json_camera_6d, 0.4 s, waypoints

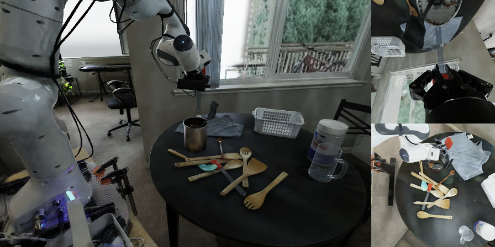R 72 -209 993, 24 25 94, -95 -16 28, 26. Camera 621, -2 -89 -45
{"arm": {"position": [0.072, -0.209, 0.993], "rotation": [-0.219, 0.955, -0.201, -0.946, -0.157, 0.285], "gripper": 0.026}}

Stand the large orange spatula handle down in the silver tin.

{"arm": {"position": [0.066, -0.207, 0.994], "rotation": [-0.153, 0.968, -0.197, -0.948, -0.088, 0.304], "gripper": 0.000}}
